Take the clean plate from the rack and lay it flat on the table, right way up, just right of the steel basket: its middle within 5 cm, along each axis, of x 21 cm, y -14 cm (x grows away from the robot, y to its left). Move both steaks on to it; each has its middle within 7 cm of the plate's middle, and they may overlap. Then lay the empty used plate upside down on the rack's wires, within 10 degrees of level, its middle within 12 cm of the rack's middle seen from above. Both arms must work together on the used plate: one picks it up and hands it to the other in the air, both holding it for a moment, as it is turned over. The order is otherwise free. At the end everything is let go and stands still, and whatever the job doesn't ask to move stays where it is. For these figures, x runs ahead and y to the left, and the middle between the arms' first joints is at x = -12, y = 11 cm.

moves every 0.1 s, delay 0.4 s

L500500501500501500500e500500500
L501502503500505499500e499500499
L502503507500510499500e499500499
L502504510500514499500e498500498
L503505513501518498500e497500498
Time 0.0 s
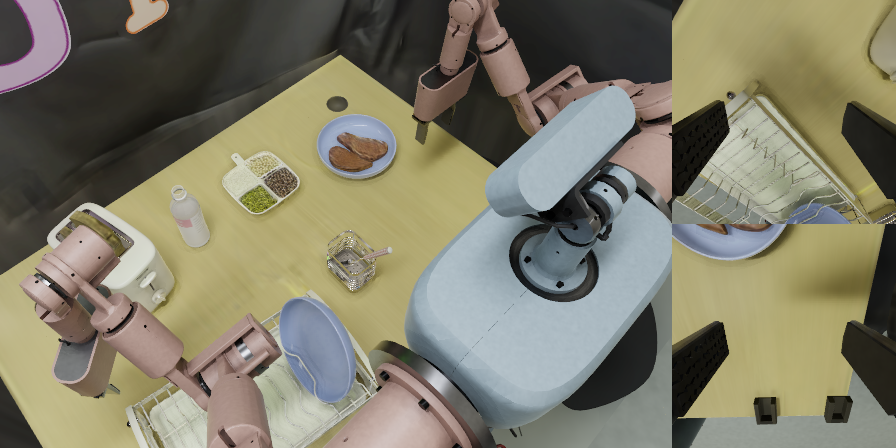C558 R560740466498600502575500567082e606706445 L405736326494600503508497600082e454705309

L505506516501522497500e496500498
L507507518502526497500e496500497
L509508520502529497500e496501497
L512509521503531496500e495501497
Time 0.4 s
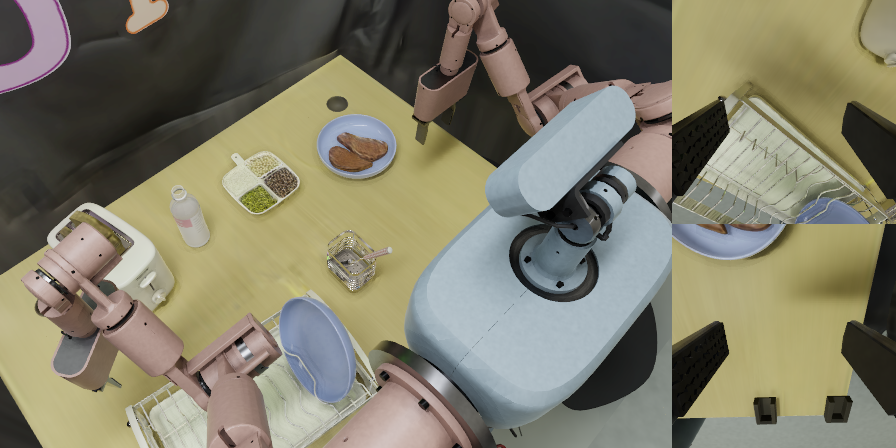C558 R560740466498600502575500567082e606706445 L407737330497600506527495596082e453705309

L516510522504533495500e495500496
L518510522505535495500e494500496
L521510521505537495500e494500496
L524510520506537494500e494500496
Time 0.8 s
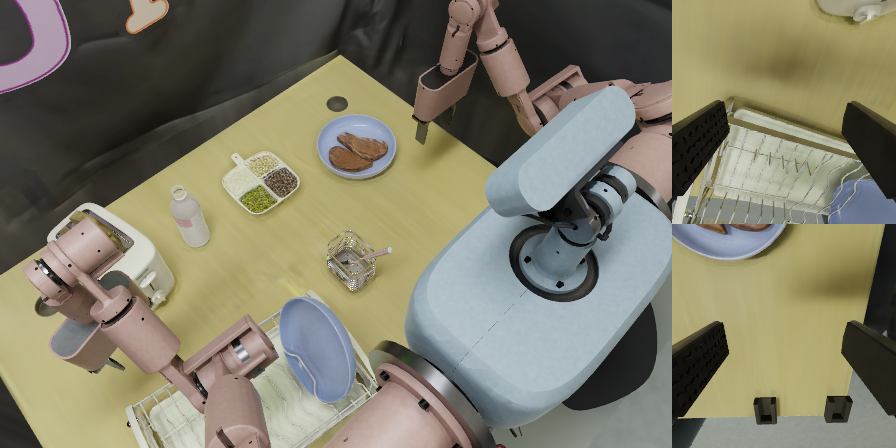C558 R560740466498600502575500567082e606706445 L411740339505599510564489576082e452705308

L528509519508538492500e493499496
L530508517509538492500e493499496
L532507515510537491500e493500496
L534506513512536490500e493500496
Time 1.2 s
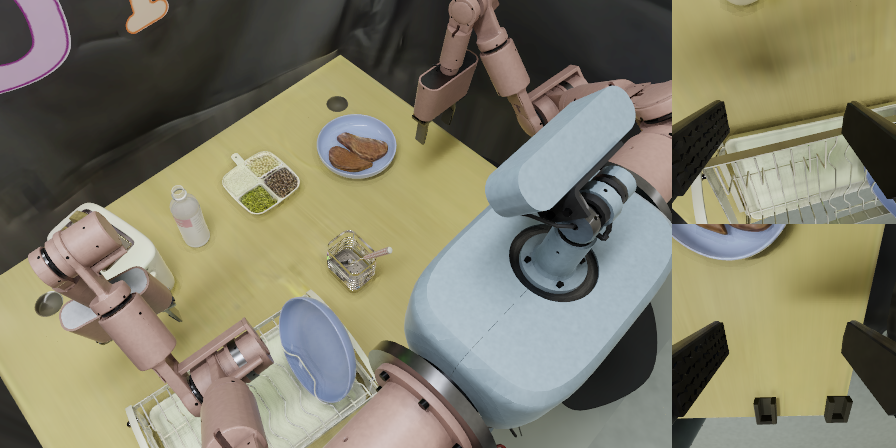C558 R560740466498600502575500566082e606706445 L420743348518598512593479531082e449705307

L535504510513535490500e494500496
L536503508514534489500e494500496
L536501506514532488500e493499496
L535498504515530488500e493499496
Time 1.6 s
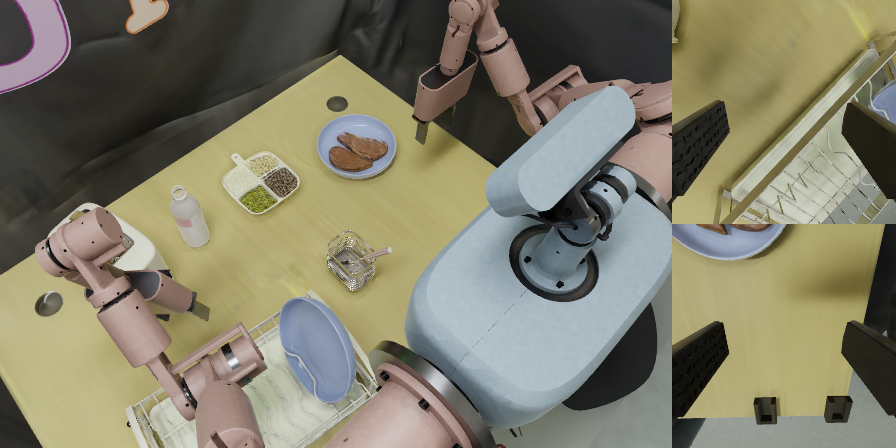C558 R560740466498600502575500566082e606706445 L433746355537592512591467474082e447704305

L534496502516528488500e494499496
L533494501516525488500e494500496
L530492500516522488500e494499496
L528491499515520488500e494499496
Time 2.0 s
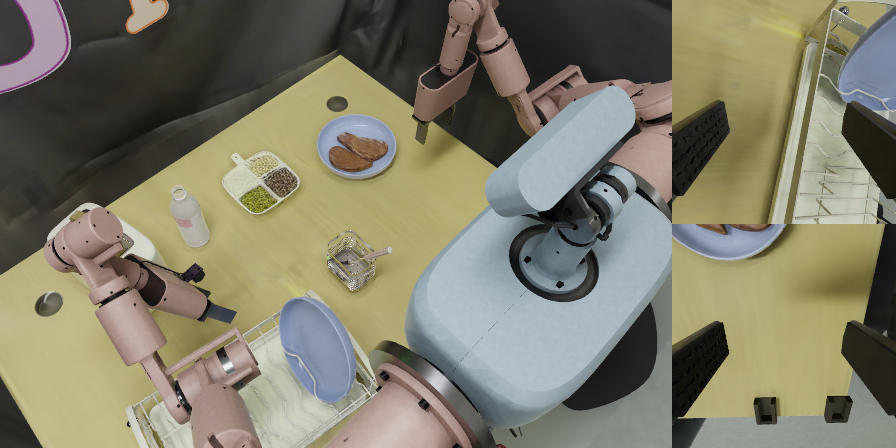C558 R560740466498600502575500566082e606706445 L448745358557582509560466428082e444704304

L525491499515518488500e495499497
L522491498514515489500e496499497
L519490498512512490500e496500497
L516491498511510491500e496499497
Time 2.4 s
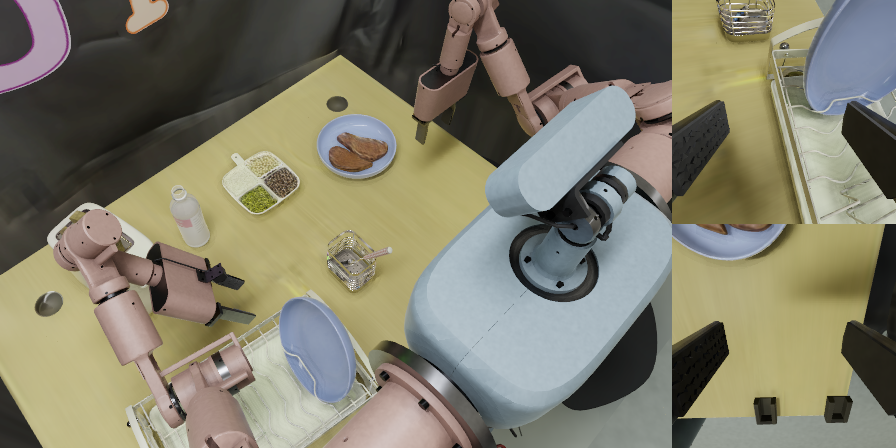C558 R560740466498600502575500566082e606706445 L461742359572569505526480406082e442704303

L513493498510508492500e497500497
L509494498508506494500e497500498
L507496498505504496500e498499499
L504498499503503497500e499499500
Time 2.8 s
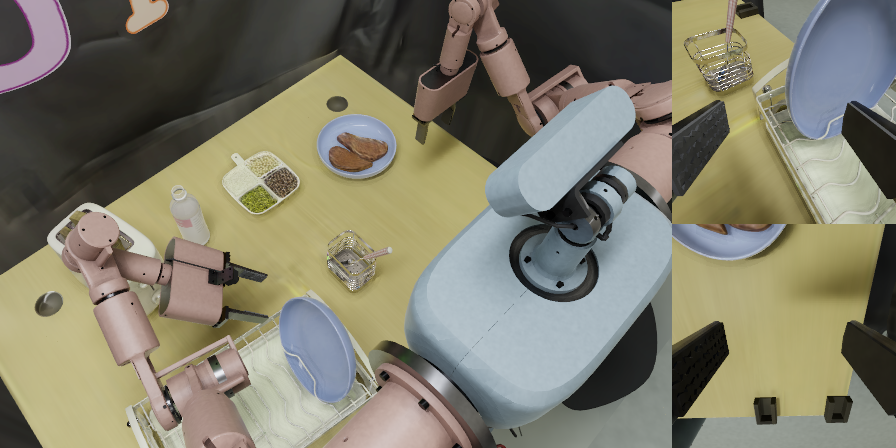C558 R560740466498600502575500566082e606706445 L468738359581558503507495400082e441703302

Le499499500
hold
hold
hold
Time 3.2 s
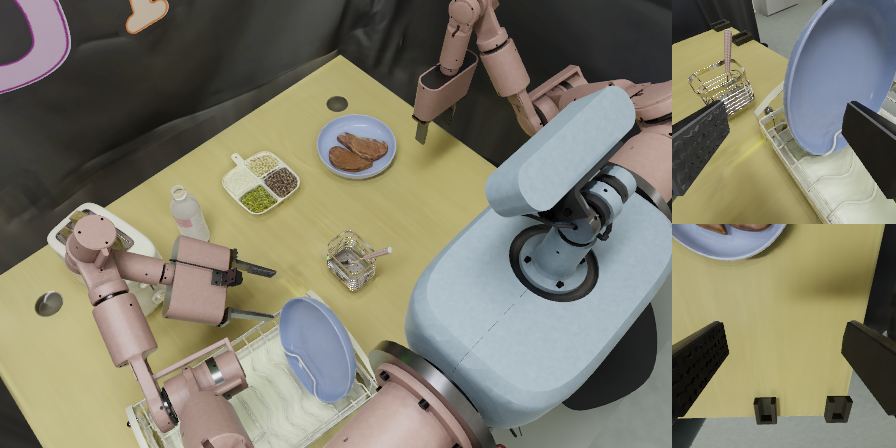C558 R560740466498600502575500566082e606706445 L472735358586551501498506400082e440703301

hold
L505504499499500500460
L510507499499500500460
L513508499500500500471
L514508500500500500484
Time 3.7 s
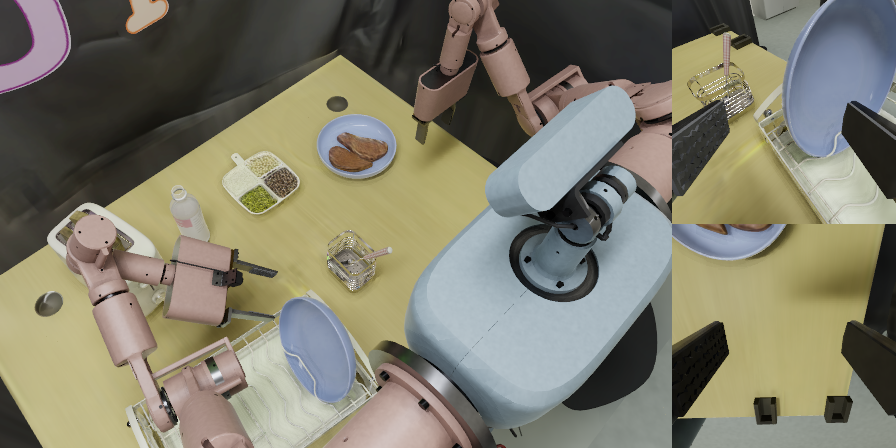C558 R560740466498600502575500566082e606706445 L472735358586551501498506400082e440704301

L511507499500501500492
L510506500e500505495
L512507500e500506493
L513508499
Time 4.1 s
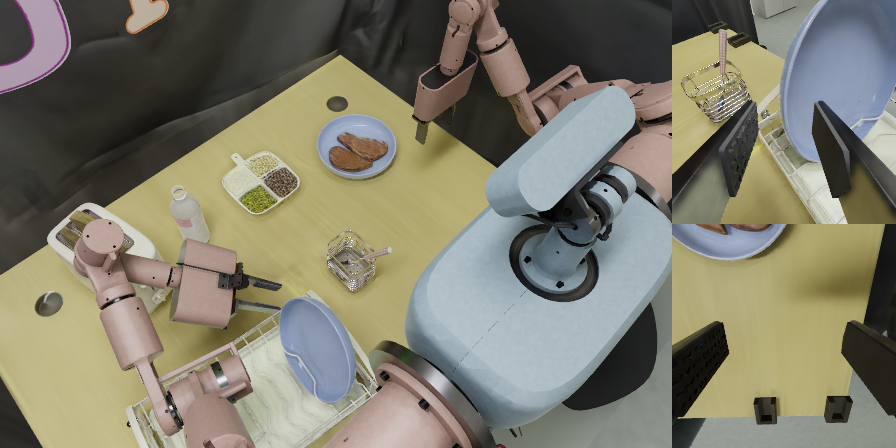C558 R560740466498600502575500566082e606706445 L475738358586551501498505400033e442706300

L512508499
L513508500
L508505500
L508504500
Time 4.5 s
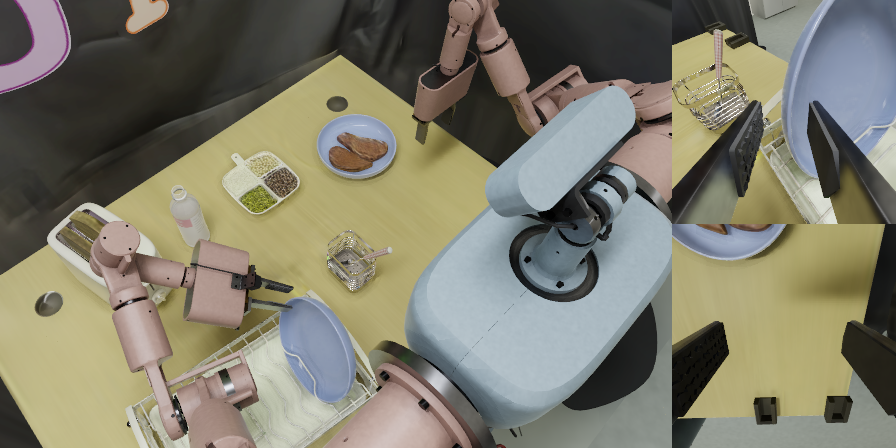C558 R560740466498600502575500566082e606706445 L480740358586551501497506400031e444708299

L509505500e499504494
L506504499499500499470e497502494
L501502498499500500470
L500500499500500500492
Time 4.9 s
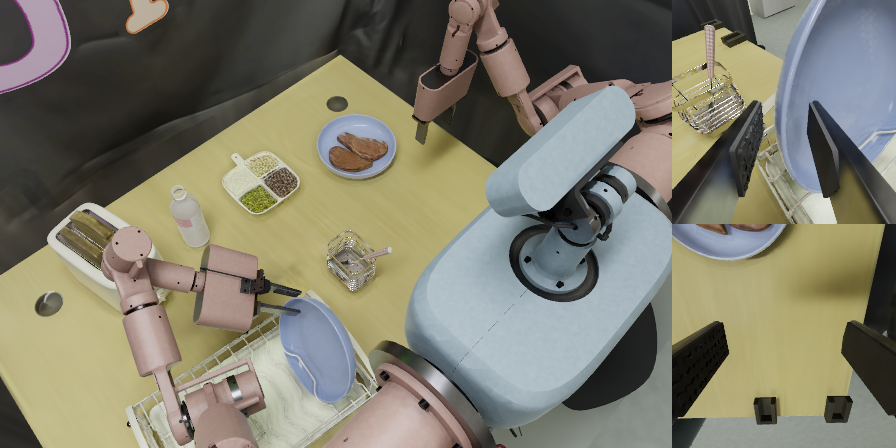C558 R560740466498600502575500566082e606706445 L484743358586551501498505400031e446711297

L500500500500500500493
L500500500500500500493
L500500499500500500493
L499496499503500496493
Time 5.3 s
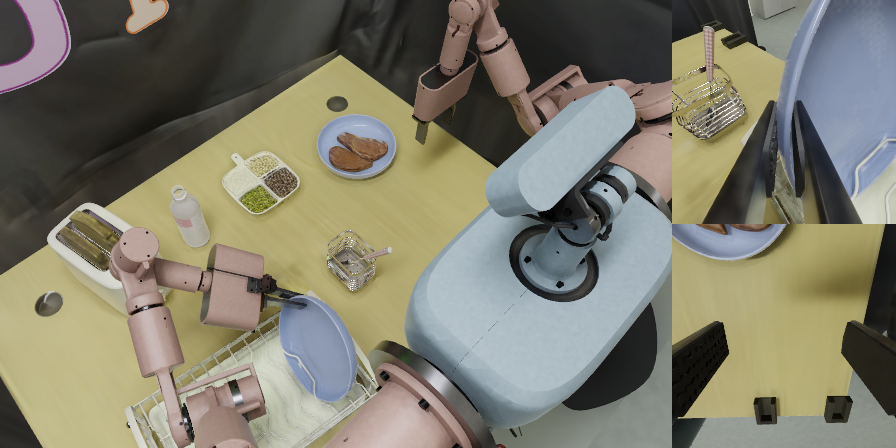C558 R560740466498600502575500566082e606706445 L486743359586551501498506400008e446711297

L499492499506500492493
L498490499507499490493
L498489499507499489493
L498488499506500490493
L498488499505500492493
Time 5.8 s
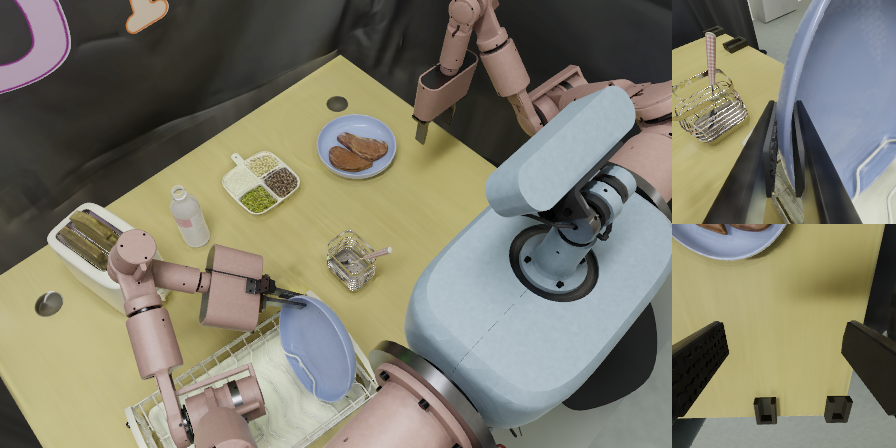C558 R560740466498600502575500566082e606706445 L486742358589546503497510401008e445712296

L499486499504500494493
L499484499504500495493e494499495
L499476500502500497493e494498496
L499470500
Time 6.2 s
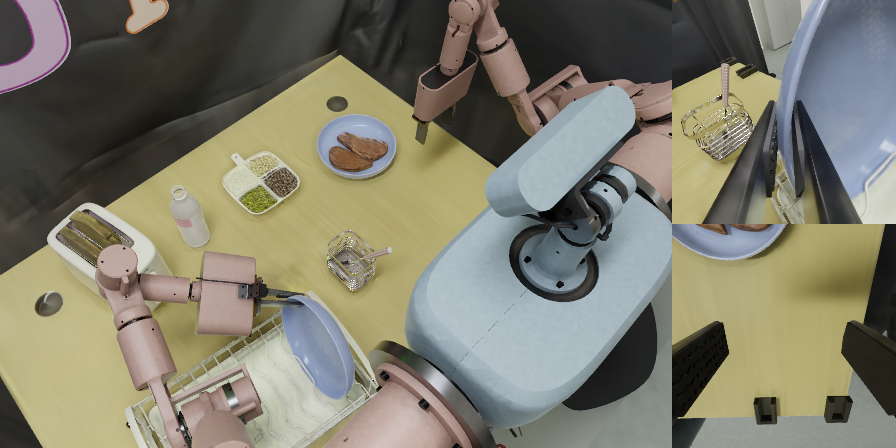C558 R560740466498600502575500566082e606706445 L485737358594533506500519402008e444712294

L501458501500500502493
L502449502500500503493
L510448508499500505493
L518450514498500506493
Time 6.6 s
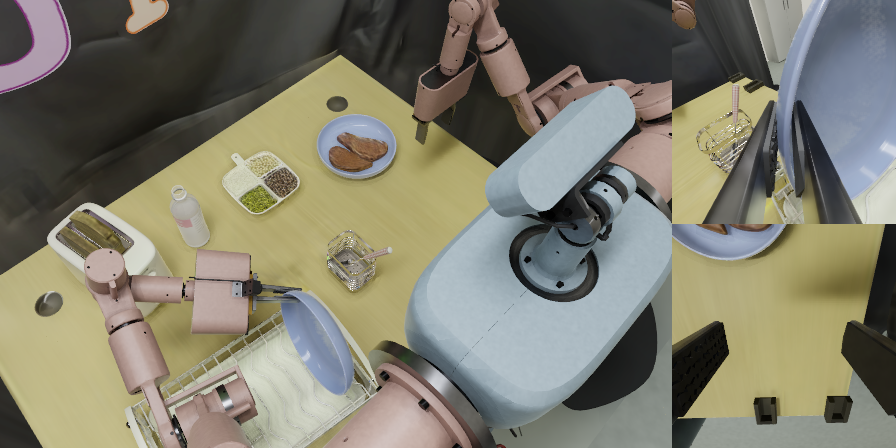C558 R560740466498600502575500566082e606706445 L485730357596528507501521402008e443711294

L513470510500501504493
L504490503e495494503
Le495498498
hold
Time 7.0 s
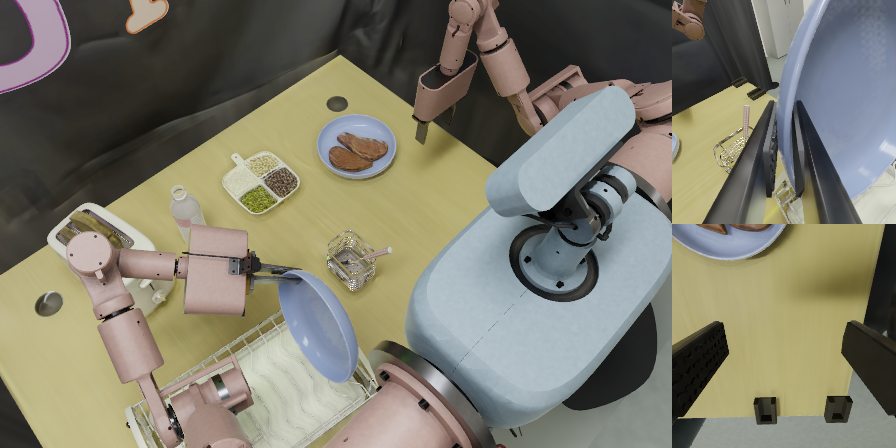C558 R560740466498600502575500566082e606706445 L488708359594535506501515401008e441708297

hold
hold
L501500502e500499500
L502500506497498500493e499498502
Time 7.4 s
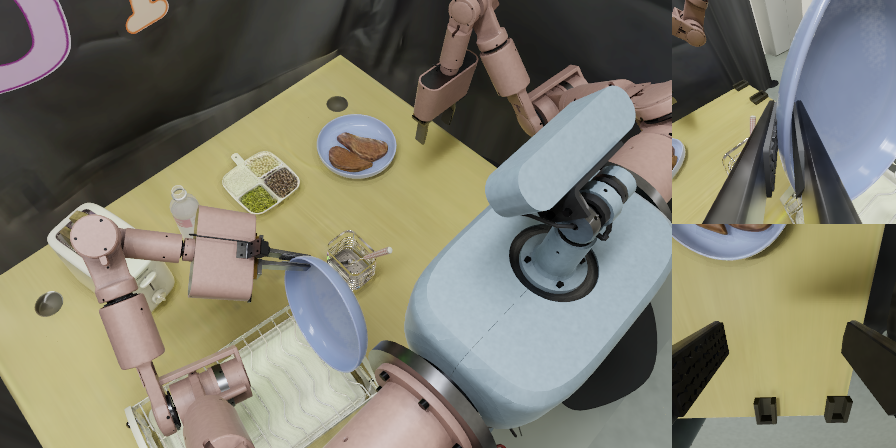C558 R560740466498600502575500566082e606706445 L490705360593536506499517401008e441705300

L504501512492495499493e499497503
L506502519489493499493e499495505
L507503524487492499493e499493507
L508505529484490499493e499492509
L509507533481488499493e499491510
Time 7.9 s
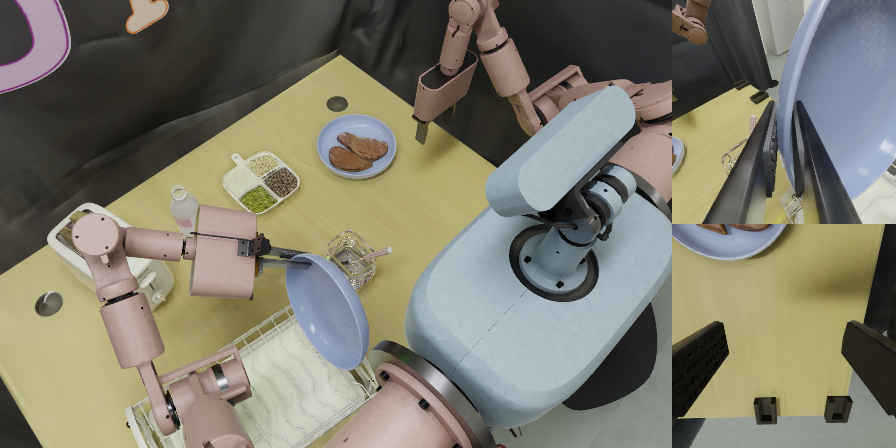C558 R560740466498600502575500566082e606706445 L490705363593535507503512401008e441704301

L510510537480486499493e499490510
L509514540478485500493e499489511
L508518541477484500493e500487513
L506520543477482501493e500487512
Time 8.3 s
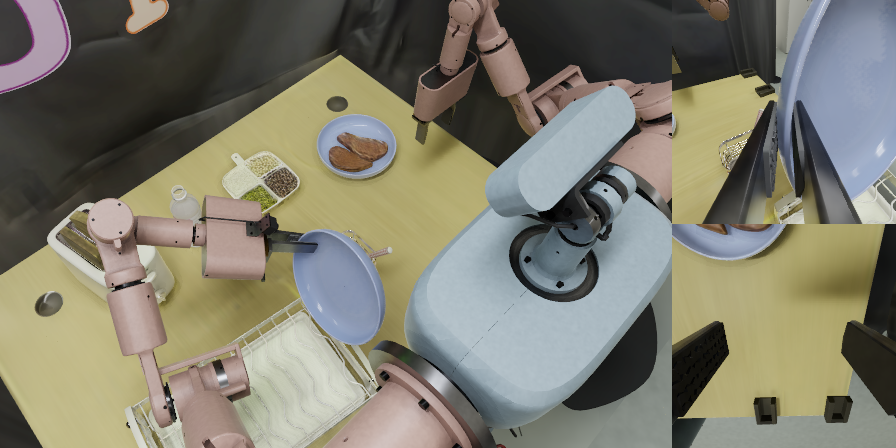C558 R560740466498600502575500566082e606706445 L493708374592536512518487403008e440702304

L503524543477480501493e500487512
L500527543478479501493e501487512
L497529542478479502493e501486513
L493530541480478502493e502485513
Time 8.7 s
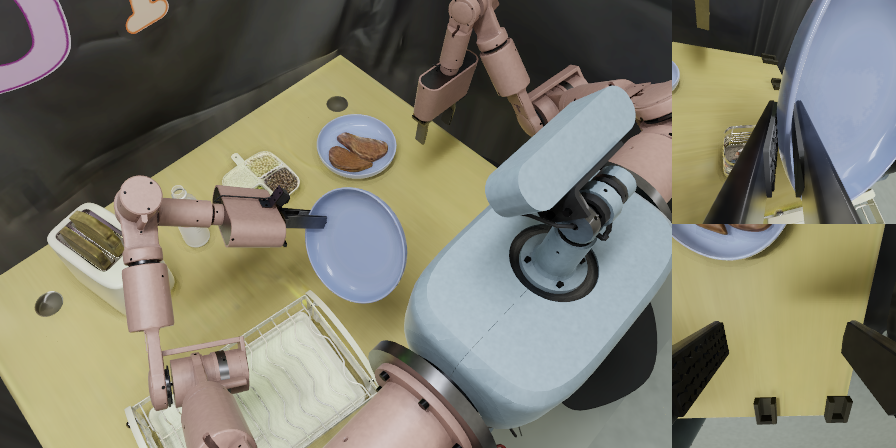C558 R560740466498600502575500566082e606706445 L496714389589541520538459417008e440697308

L489529540482477502493e501486512
L484530537484477503493e502486511
L481528535486478503493e502485512
L479525532488479502493e503486511
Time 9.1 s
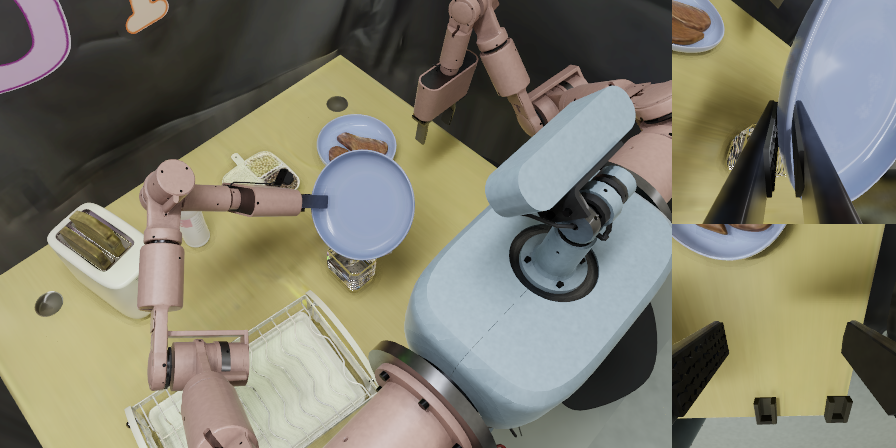C558 R560740466498600502575500566082e606706445 L496726410578553533562435456008e441691313

L477522530490480502493e503487510
L476519527492481503493e503488509
L476515524494482503493e502490507
L478511520496485502493e501491505
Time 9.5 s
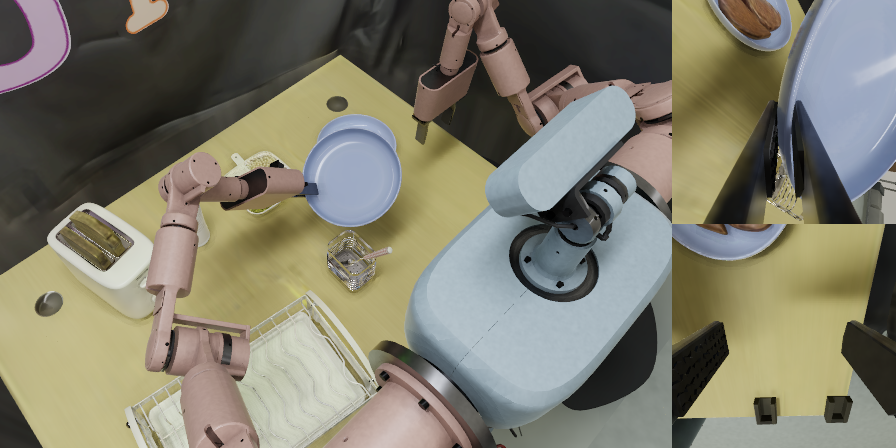C558 R560740466498600502575500566082e606706445 L489737423565562543572431490008e441687317

L480509517498488502493e501492505
L483506514499490502493e501494504
L487504510499493501493e501496503
L492502505499496501493e501497502
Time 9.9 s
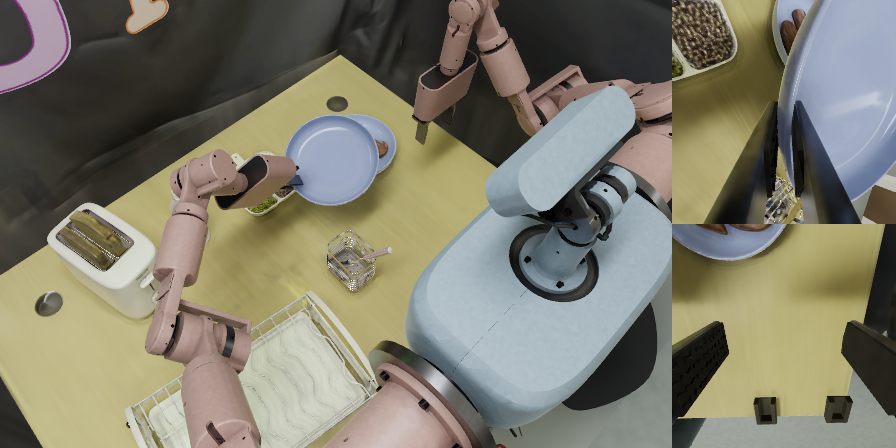C558 R560740466498600502575500566082e606706445 L480745433551569552572433519008e443682321

L498500502e500499500
hold
hold
hold
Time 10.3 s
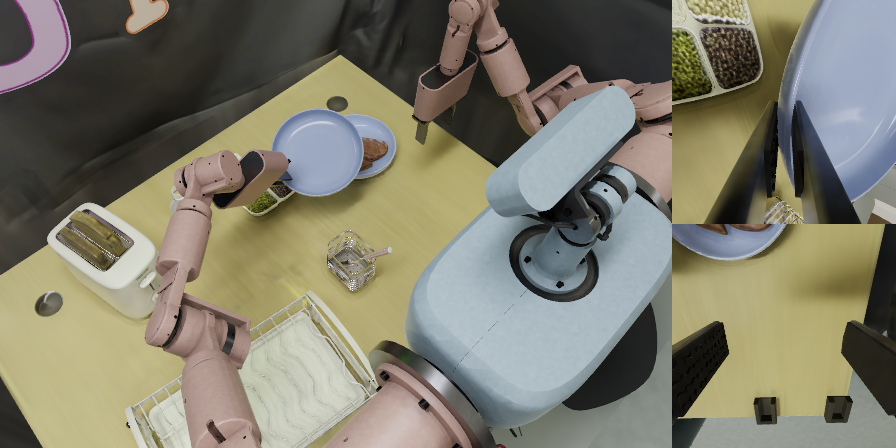C558 R560740466498600502575500566082e606706445 L473748438542572556570435531008e443680322

hold
R484496500500500502500e490496500
R446485501501498506500e465484499
R406469499504496509500e439468496
R386454494507494510500e427455492
R396451489509494509500e434452488
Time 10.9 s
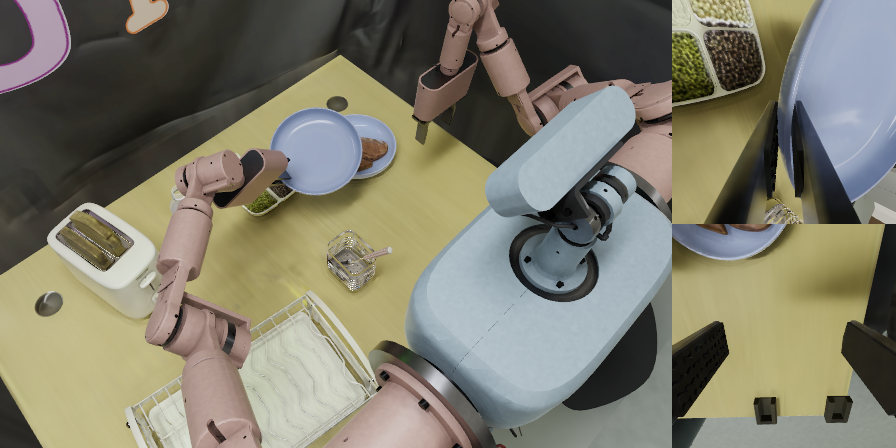C558 R559740466498600502575500567082e604705445 L473747439541572556570436531008e444679322

R430462489507495506500e456464489
R471482494503497502500e481483495
R493495499
hold
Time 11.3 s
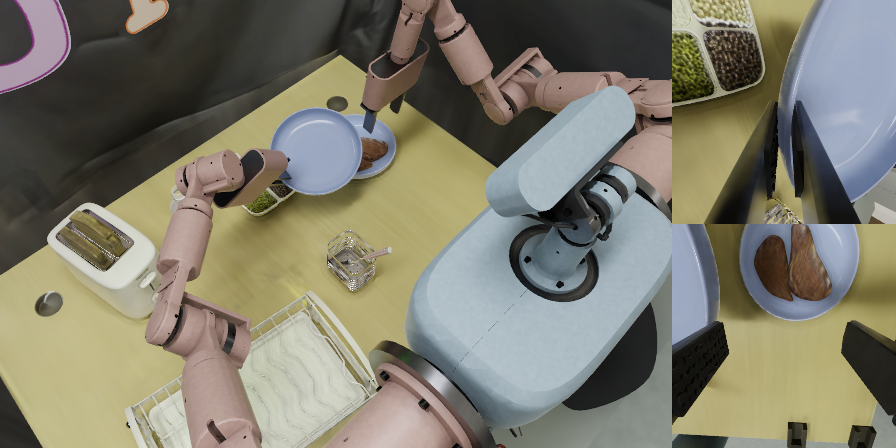C558 R518725465484598510570504571082e583693443 L473747439541572556570436531008e444679322

hold
hold
R498515503e503507498
R493542509501501499500e507518493
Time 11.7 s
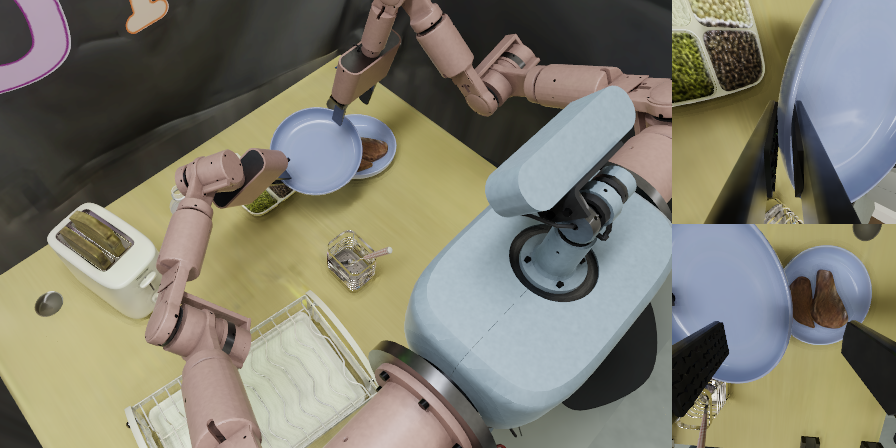C558 R511720464483598512568503573082e575687441 L473747439541572556570436531008e444679322

R494550510e508520492
R499529504e504511495
R501508500
hold
hold
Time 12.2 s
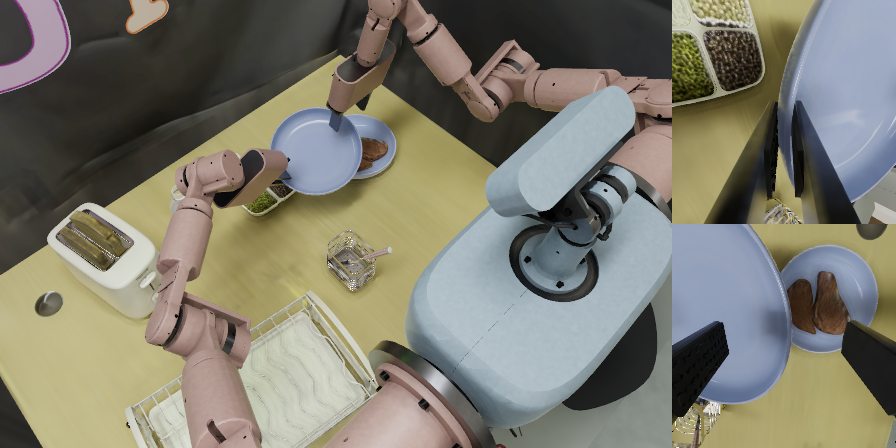C558 R509733466484598513569502572082e577690440 L473747439541572556570436531008e444679322

hold
R500500500500500499460
R500500500500500499460
R500499500500500500460
R500500500500500500460
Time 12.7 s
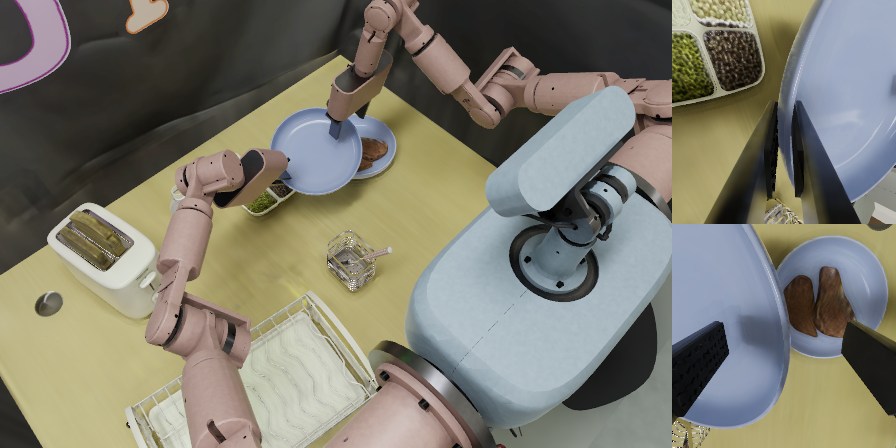C558 R509735466484598513569502572082e577693439 L473747439541572556570436531008e444679322

R500501500500500500469
R500500500500500500486
R500500500500500500494
R500500500500500500495
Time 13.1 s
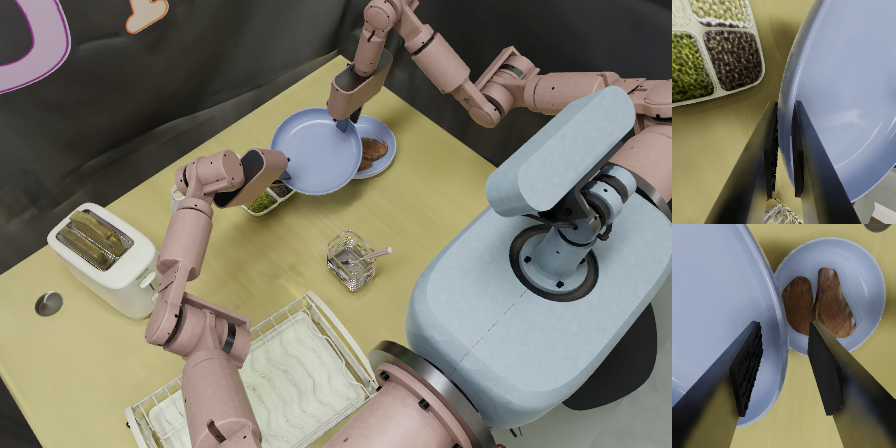C558 R509735467484598513569501572014e577692439 L473747439541572556570436531008e444679322

R500500500500500500495
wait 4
L500500500500500500529
L499500500501500500529
L499500500500500500514
hold
hold
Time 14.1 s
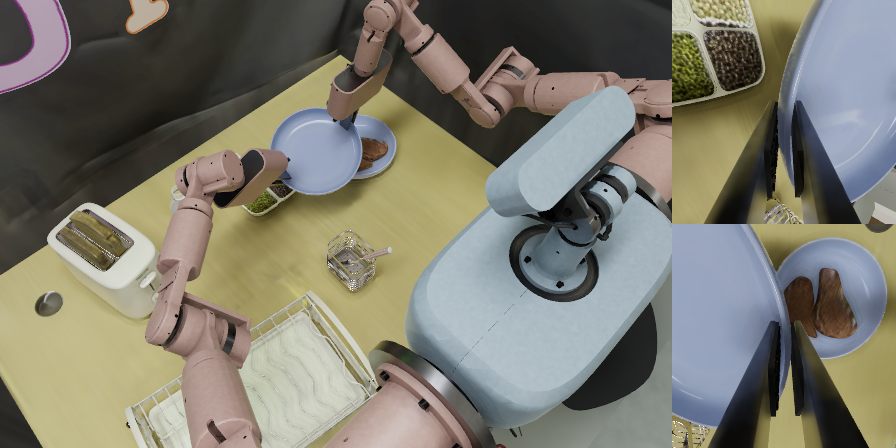C558 R509735467484598513569502572006e577692439 L473747439541572556570436531022e444679322

hold
L492487493
L483474485
L482470487
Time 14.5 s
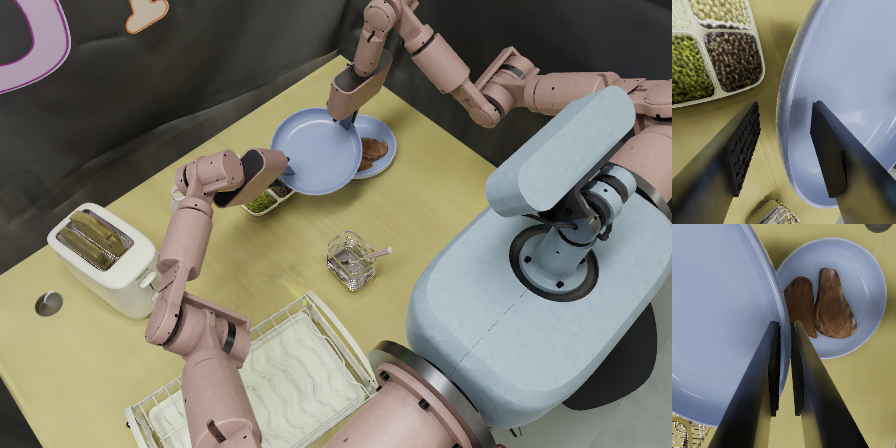C558 R509735467484598513569502572006e577692439 L473747439541572556570436531035e442679322

L488471491e488501490
L494471494e493502494
L495470495
L497482496
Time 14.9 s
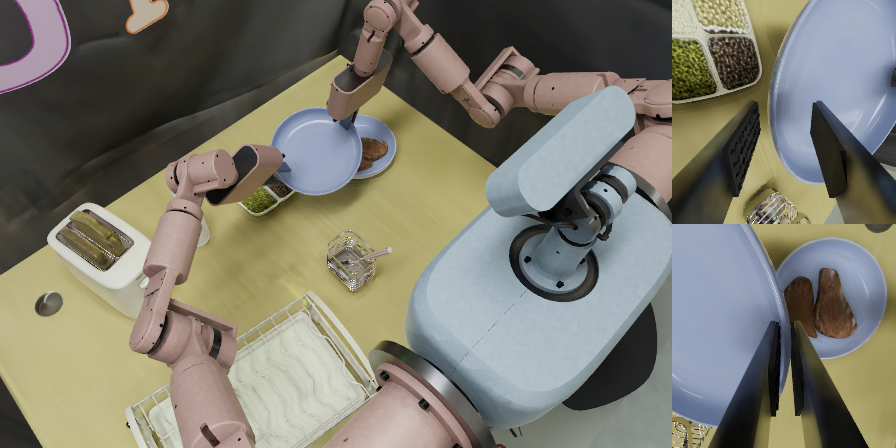C558 R509735467484598513569502572006e577692439 L469739435541571556570435531036e438679319

L497494499
hold
hold
hold
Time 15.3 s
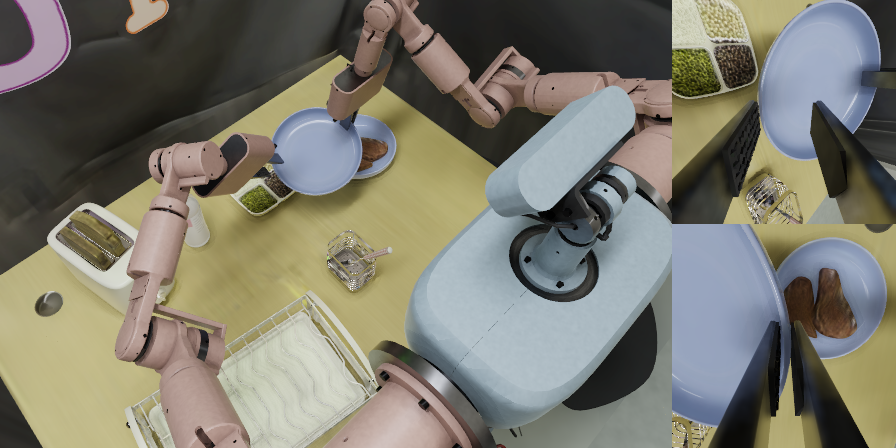C558 R509735467484598513569502572006e577692439 L468727433542571557570435530036e434677317

R503504501e504503502
R510514503499499501495e516510506
R521527504497499502495e532519511
R534538504495499502495e548525514
R546546499494498502495e562528515
R555549492493498502495e573526514
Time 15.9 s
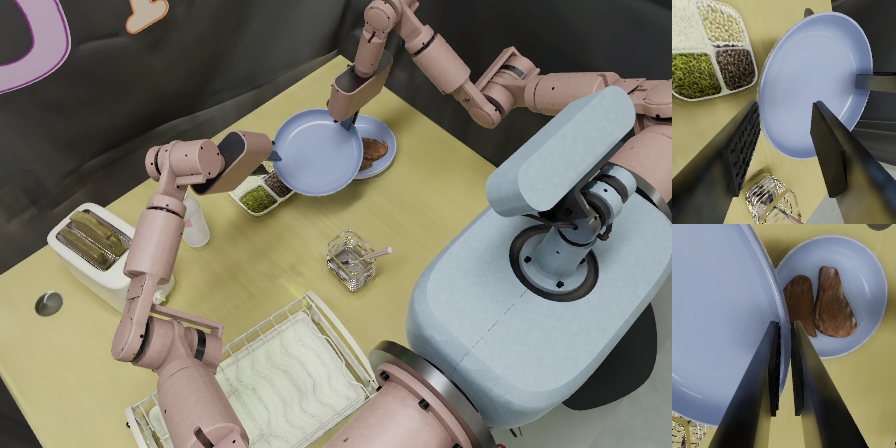C558 R510737467484598512568502573006e582695440 L468727433541571557570435530036e434677317

R563548482491497500495e579521511
R569544473490496499495e580513508
R570537466489496498495e579506504
R567529462489496497495e571498502
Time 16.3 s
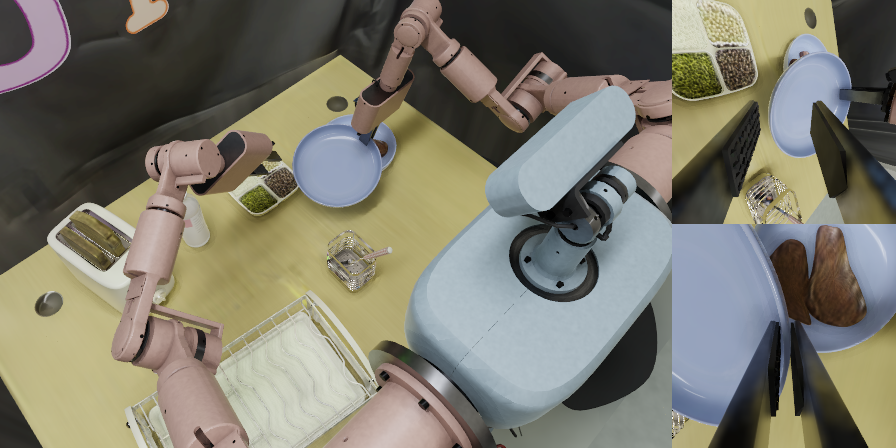C558 R526754465479598503566512574006e603703444 L468727433541571557570435530036e434677317

R559520462490497497495e560493501
R547513469491498497495e545492500
R529507481494498498495e527494499
R512503493e511497500
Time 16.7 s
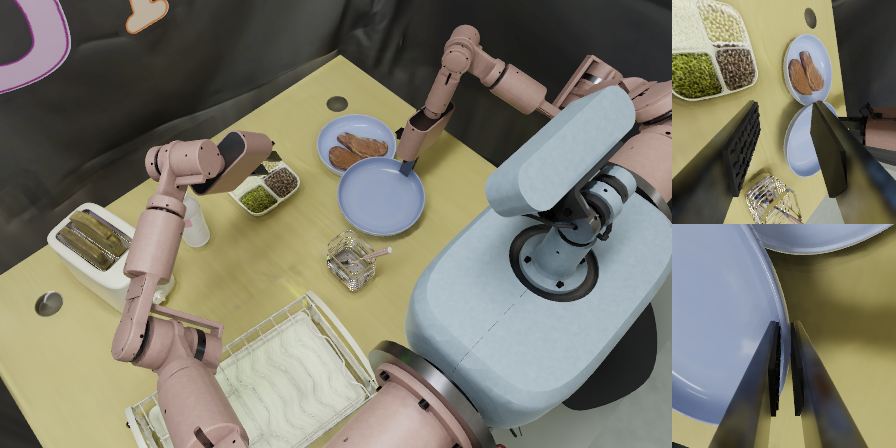C558 R552768451480597487562523575006e631707447 L468727433541571557570435530036e434677317

R503501498
hold
hold
hold
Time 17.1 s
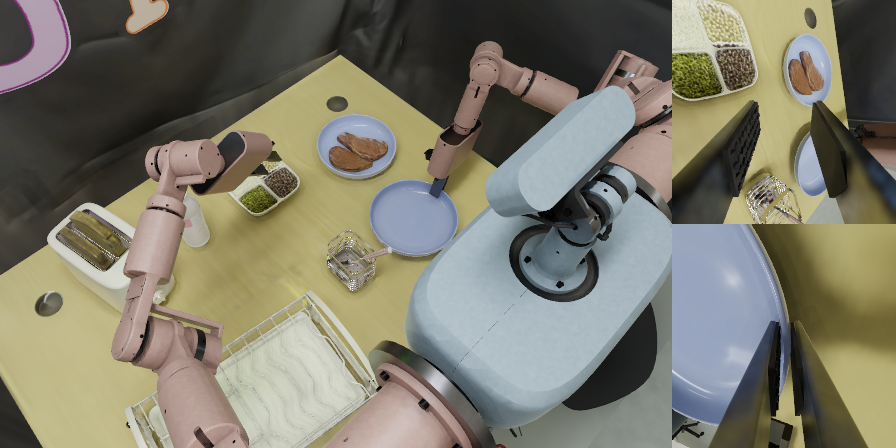C558 R565772443483596478561528574006e645705447 L468727433541571557570435530036e434677317

hold
R500505500
R500512500
R500512500501501500495
R500509499
R500508499
R500506500
